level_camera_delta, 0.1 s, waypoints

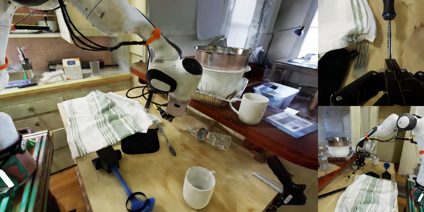R 72 415 664, -11 87 49, 89 -14 44, 5. Camera 489, 2 46 89, 100 -4 0

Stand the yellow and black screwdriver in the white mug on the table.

R495495499499500501495
